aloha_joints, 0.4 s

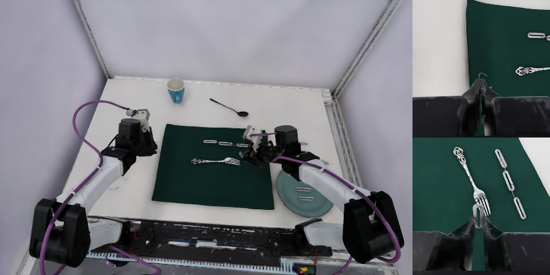R joints 18 73 39 -6 -35 -31, 285 -119 122, 40 75 -53, 90 -43 7, 12. L joints -11 69 41 -12 4 -15, 321 219 126, 72 -22 -66, -7 -97 25, 1. Camera -162 28 930, 55 0 -84, 1 -100 1
[-0.195, 1.208, 0.713, -0.216, 0.070, -0.260, 0.01, 0.318, 1.283, 0.675, -0.101, -0.611, -0.547, 0.14]

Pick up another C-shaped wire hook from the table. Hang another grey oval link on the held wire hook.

[-0.344, 1.001, 0.584, 0.022, 0.085, -0.204, 0.00, 0.554, 1.213, 0.495, 0.463, -0.379, -0.169, 0.06]
